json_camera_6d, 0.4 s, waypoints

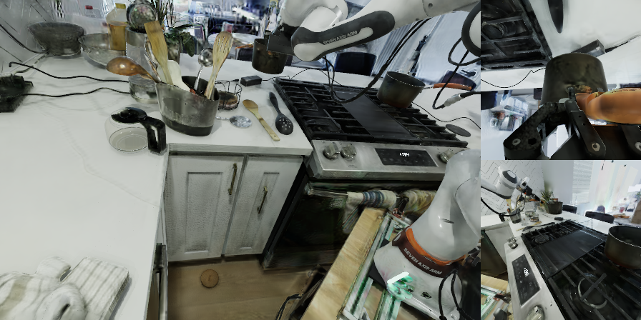R 144 -436 914, -8 4 100, -99 -15 -8, 28. Camera 451, 16 -76 -63
{"arm": {"position": [0.144, -0.436, 0.914], "rotation": [-0.143, 0.988, -0.053, -0.986, -0.147, -0.076], "gripper": 0.028}}

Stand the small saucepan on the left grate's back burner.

{"arm": {"position": [0.308, -0.381, 0.953], "rotation": [-0.294, 0.955, -0.049, -0.951, -0.287, 0.118], "gripper": 0.000}}
